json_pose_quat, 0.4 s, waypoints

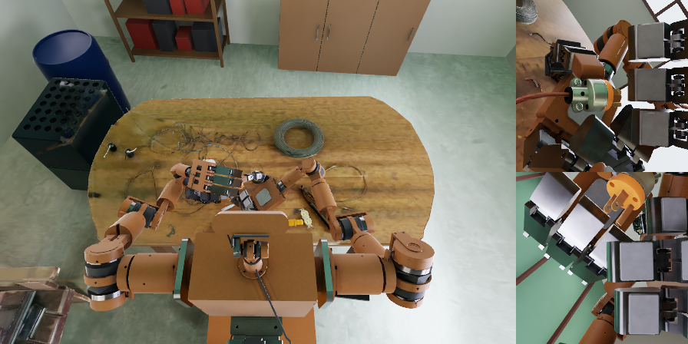R 418 81 197, 4 51 86, 96 -26 11, 15, tips -139 -54 128, -139 -96 114, -88 -100 114, -68 -126 102. L 380 116 201, 14 -62 -77, 28 -72 63, 35, tips -135 64 125, -133 105 123, -108 131 123, -81 152 113. Camera -196 -31 1283, 53 3 -85, 1 -100 -3
{"right": {"position": [0.418, 0.081, 0.197], "rotation": [0.573, -0.174, -0.200, -0.775], "gripper": 0.015, "thumb": [-0.139, -0.054, 0.128], "index": [-0.139, -0.096, 0.114], "middle": [-0.088, -0.100, 0.114], "ring": [-0.068, -0.126, 0.102]}, "left": {"position": [0.380, 0.116, 0.201], "rotation": [0.337, 0.928, 0.158, 0.020], "gripper": 0.035, "thumb": [-0.135, 0.064, 0.125], "index": [-0.133, 0.105, 0.123], "middle": [-0.108, 0.131, 0.123], "ring": [-0.081, 0.152, 0.113]}}

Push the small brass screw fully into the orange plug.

{"right": {"position": [0.416, 0.082, 0.198], "rotation": [0.575, -0.174, -0.199, -0.774], "gripper": 0.014}, "left": {"position": [0.365, 0.133, 0.240], "rotation": [0.337, 0.930, 0.148, 0.027], "gripper": 0.034, "thumb": [-0.135, 0.064, 0.124], "index": [-0.133, 0.105, 0.122]}}
